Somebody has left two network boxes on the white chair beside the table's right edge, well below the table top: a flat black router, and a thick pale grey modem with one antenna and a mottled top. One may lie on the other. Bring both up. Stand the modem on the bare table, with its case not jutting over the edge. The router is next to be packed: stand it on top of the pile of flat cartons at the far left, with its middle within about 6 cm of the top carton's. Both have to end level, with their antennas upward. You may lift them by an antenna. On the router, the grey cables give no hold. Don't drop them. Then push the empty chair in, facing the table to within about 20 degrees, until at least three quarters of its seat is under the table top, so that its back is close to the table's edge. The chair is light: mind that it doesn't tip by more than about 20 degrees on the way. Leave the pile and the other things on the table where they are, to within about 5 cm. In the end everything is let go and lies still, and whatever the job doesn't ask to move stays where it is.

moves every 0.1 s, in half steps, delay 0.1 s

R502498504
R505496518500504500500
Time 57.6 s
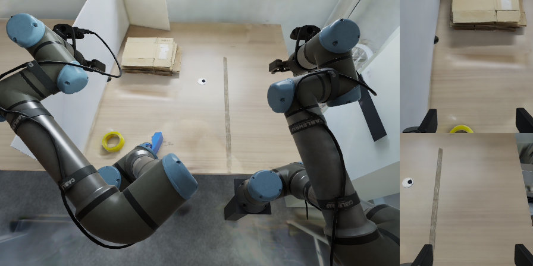C562 R581647392501586551600500497088 L399651393500588547600501498087

R510490539498510498500
R517484561498516498500
R526482581496520498500
R537486602496524498500
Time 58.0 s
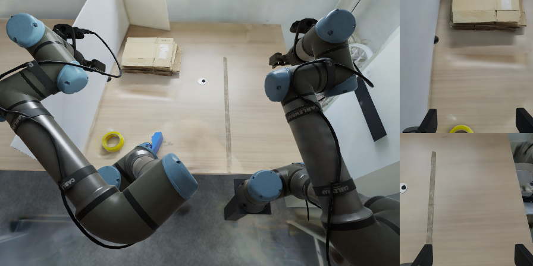C562 R584646402506587549599499489088 L399651393500588547600501498087

R546492623494528496500
R557502637494530494500
R568516652494534494500
R583532663494536496500
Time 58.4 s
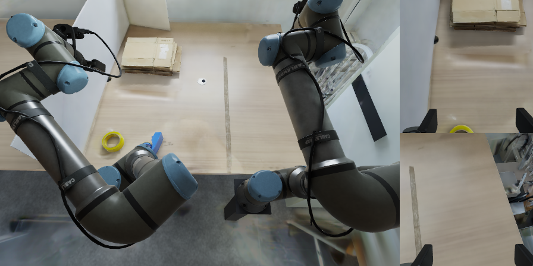C562 R594646426518589543596495471088 L399651393500588547600501498087

R597550669494538496500
R613570670494540494500
R627594667494540492500
R642616662494542492500
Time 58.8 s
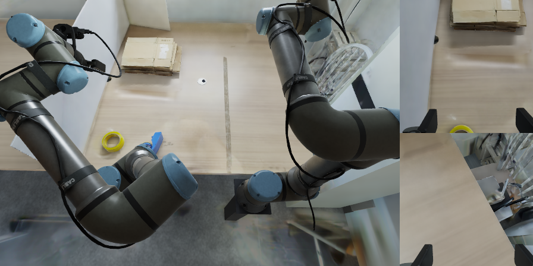C562 R613658456531589533585490448088 L399651393500588547600501498087

R652638648494540494500
R661656633494540494500
R668672613494538492500
R669682593494538492500
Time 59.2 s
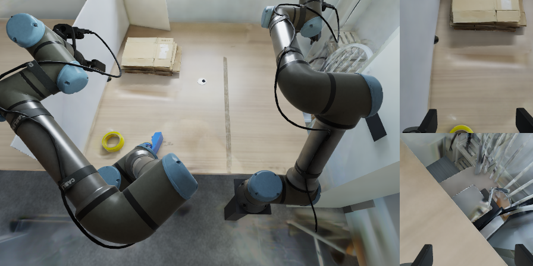C562 R638682479540589522571485432088 L399651393500588547600501498087

R667690569494536492500
R660690547494534494500
R651686528494532494500
R638676511496528494500
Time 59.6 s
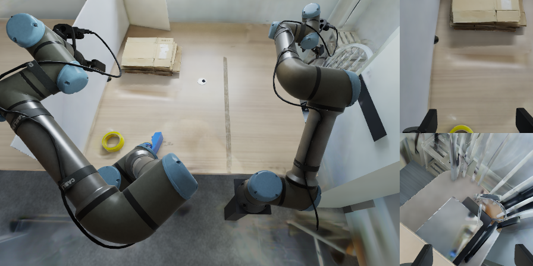C562 R668716491548587509553479418088 L399651393500588547600501498087

R620662498496524494500
R601642489496520494500
R581614488498518496500
R559584487498512496500
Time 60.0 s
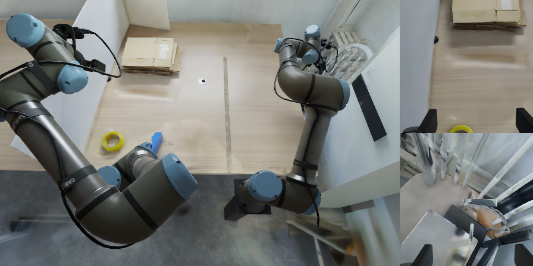C562 R689745490552586499540475412088 L399651393500588547600501498087

R536550492500508498500
R516522497
R506504500
hold
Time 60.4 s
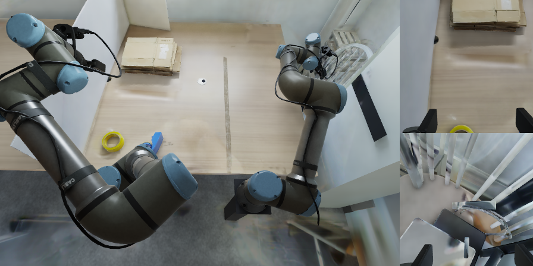C562 R695754489553585496535474410088 L399651393500588547600501498087

hold
hold
R502512502500500500460
R502524500500500500460
R504532500500500500460
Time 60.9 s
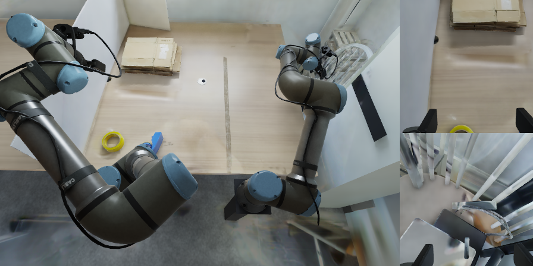C562 R695755489553585496535474410079 L399651393500588547600501498087

R504530498500500500467
R502532496498500500482
R502526498500500500492
R500524496
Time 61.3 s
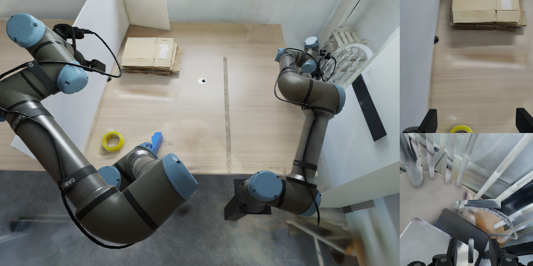C562 R696761489553585496535474410038 L399651393500588547600501498087

R500522496
R500522494
R500520494
R500518492
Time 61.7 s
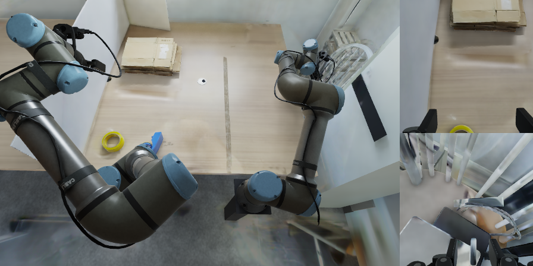C562 R696763489553585496535474410038 L399651393500588547600501498087

R500518494
R500516494
R500514496
R498512496
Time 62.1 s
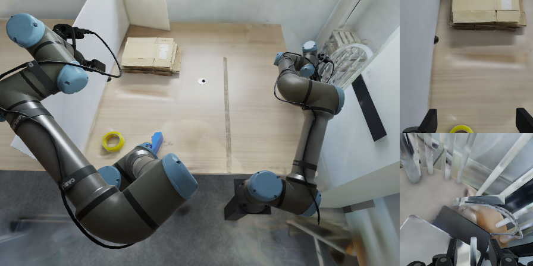C562 R696766488553585496535474410038 L399651393500588547600501498087

R500510496
R498512496
R500512496
R498512496
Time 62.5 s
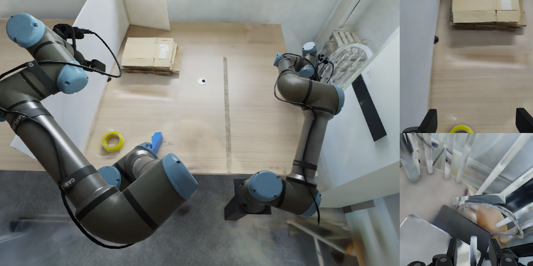C562 R696767487553585496535474410038 L399651393500588547600501498087

R498510496
R498510496
R500508496
R500508496
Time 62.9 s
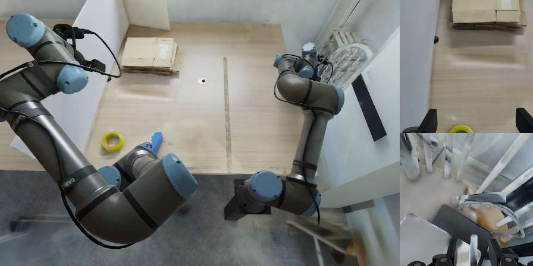C562 R696768487553585496535474410038 L399651393500588547600501498087

R500510496
R498510496
R498510498
R498508496
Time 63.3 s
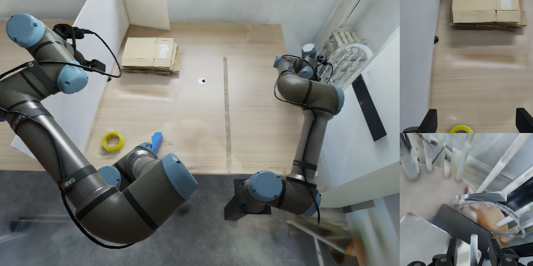C562 R696769487553585496535474410038 L399651393500588547600501498087

R500506498
R500506498
R500504498
R500504498500500500462
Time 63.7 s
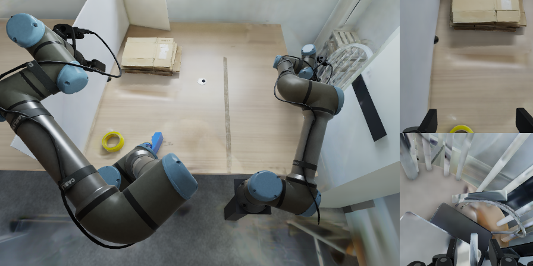C562 R696770487553585496535474410038 L399651393500588547600501498087

R500504498498500500462
R500504498498500500463
R500502498498500500478
R500498502500500500493
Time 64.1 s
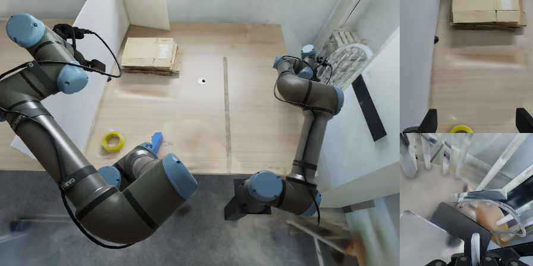C562 R696771486553585496535474410007 L399651393500588547600501498087

R500498502500500500493
R500498502500500500493
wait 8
R504492506
R509482511
R513474515
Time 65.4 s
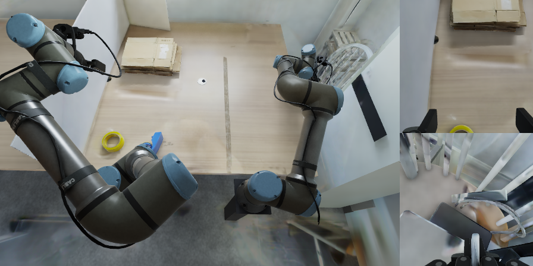C562 R697770487553585496535474410007 L399651393500588547600501498087

R515474513
R515474515
R515474515
R515474515
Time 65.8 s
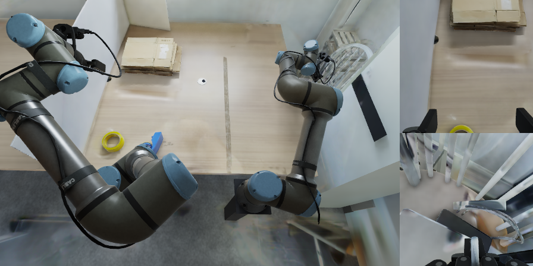C562 R699765490553585496535474410007 L399651393500588547600501498087

R513478513
R513478513
R513478513
R515476515
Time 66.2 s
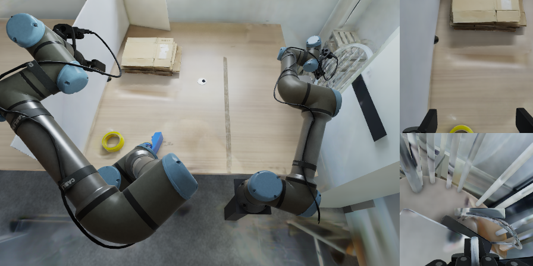C562 R701761493553585496535474410007 L399651393500588547600501498087

R515476515
R515474515
R513474513
R513474515
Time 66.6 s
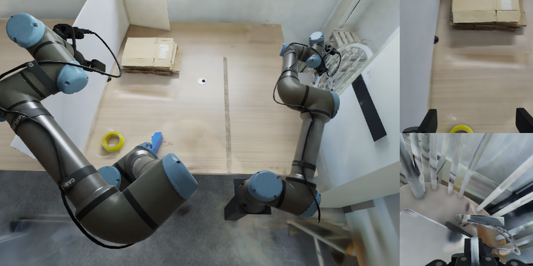C562 R704756495553585496535474410007 L399651393500588547600501498087

R511480513
R510488507
R504498500
hold
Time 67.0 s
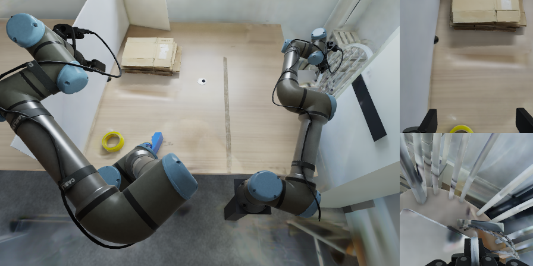C562 R705753497553585496535474410007 L399651393500588547600501498087

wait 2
R529422476
R583250412502502498493
R576264418
R585194370502504496493
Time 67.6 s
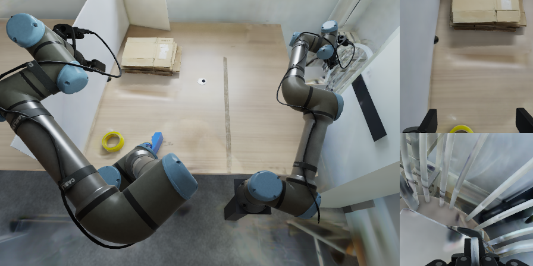C562 R713730490553585496534474410007 L399651393500588547600501498087

R559258379
R550284395
R514424469
hold
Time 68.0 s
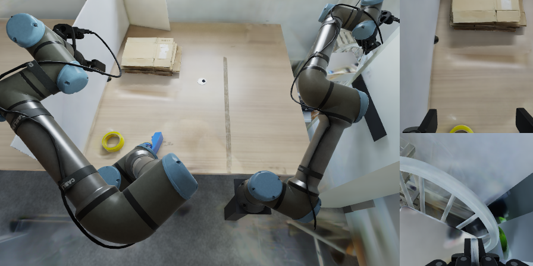C562 R724691471554584495533474409007 L399651393500588547600501498087

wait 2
R490500505
R461494518
R418486534502500502493
R371476545502498504493
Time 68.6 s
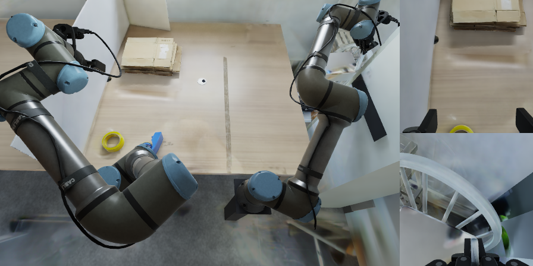C562 R719691473554584495533474409007 L399651393500588547600501498087

R329472551502496504493
R293470549502496504493
R264468539502496504493
R243466520502494504493
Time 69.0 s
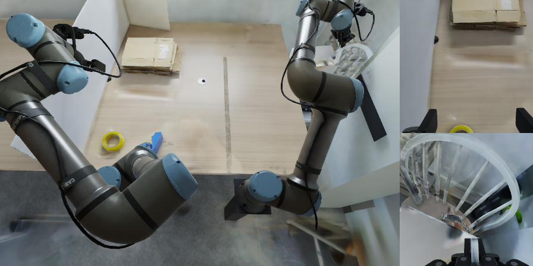C562 R688687482552585497535475410007 L399651393500588547600501498087

R226472495500494506493
R219478465500494504493
R225484437500494504493
R237492408498494500493
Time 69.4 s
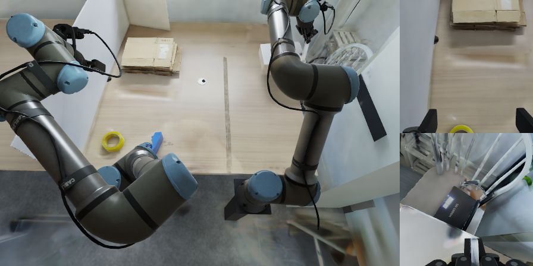C562 R632683479549587499540476411007 L399651393500588547600501498087

R258500387498494500493
R281508366
R313516356500494498493
R344522349500494498493
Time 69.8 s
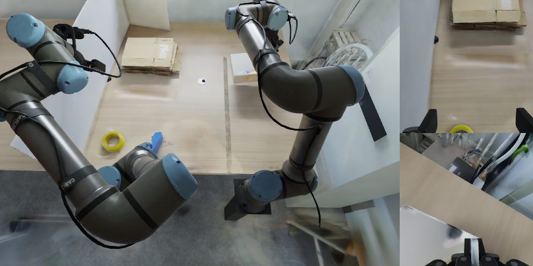C562 R590684456550587500543475413007 L399651393500588547600501498087

R374528353500494496493
R401530363500496496493
R426530378
R451526399500496496493
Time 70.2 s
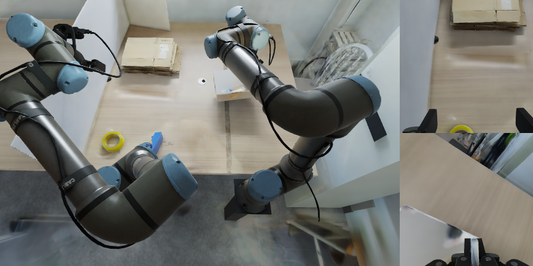C562 R572689434552586501545474414007 L399651393500588547600501498087

R468520426
R482514455
R493506480
R498500494
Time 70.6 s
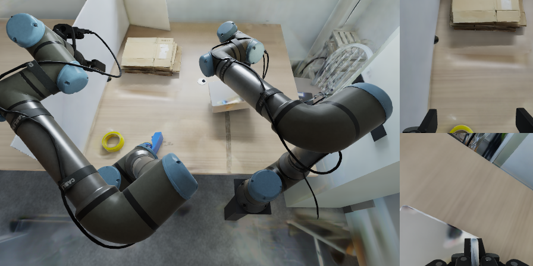C562 R566693421553585502546474415007 L399651393500588547600501498087

R500498498
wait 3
R500512500
R502524500
R502534500
R502534500
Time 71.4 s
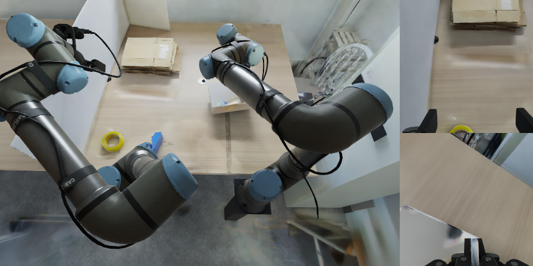C562 R566696421553585502546474415007 L399651393500588547600501498087

R502532500
R502528500
R502526500
R506522502
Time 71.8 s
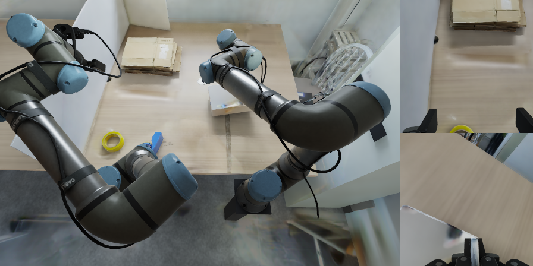C562 R566701421553585502546474415007 L399651393500588547600501498087

R510518503
R514516503
R512514503
R512514503
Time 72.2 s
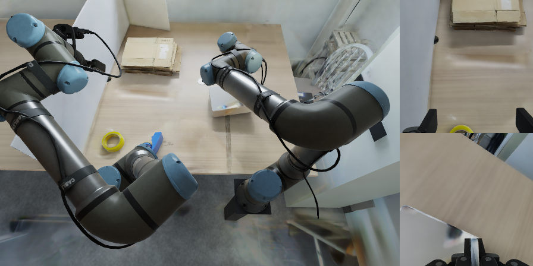C562 R568703421553585502546474415007 L399651393500588547600501498087

R510512501
R510512501
R508510500
R506510502
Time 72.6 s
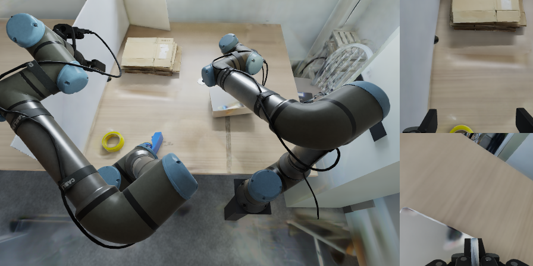C562 R569705421553585502546474415007 L399651393500588547600501498087

R506510500
R506510500
R506508500
R506508500
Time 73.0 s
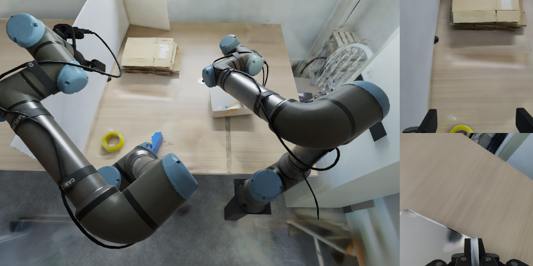C562 R570706422553585502546474415007 L399651393500588547600501498087

R506506500
R506508500
R504506500
R504508500
